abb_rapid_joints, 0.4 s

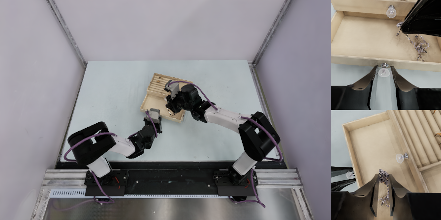R joints 39 94 57 7 -13 -7, 338 10 137, 52 70 -48, 80 -60 0, 15. L joints -56 93 21 59 -40 -12, 285 61 92, 95 -27 -17, -27 -96 6, 18. Camera -181 14 952, 51 1 -86, 0 -100 -1
T_ROB_R: MoveAbsJ [38.6,93.7,56.9,7.3,-12.7,-6.7], vmax, fine, tool0;
T_ROB_R: g_MoveTo 15.1;
T_ROB_L: MoveAbsJ [-56.4,92.9,20.9,58.8,-39.7,-11.7], vmax, fine, tool0;
T_ROB_L: g_MoveTo 18.4;

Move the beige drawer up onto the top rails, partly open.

T_ROB_R: MoveAbsJ [42.5,101.6,59.1,15.1,-8.6,-4.2], vmax, fine, tool0;
T_ROB_R: g_MoveTo 12.5;
T_ROB_L: MoveAbsJ [-56.3,92.8,20.7,58.9,-39.2,-11.8], vmax, fine, tool0;
T_ROB_L: g_MoveTo 0.0;
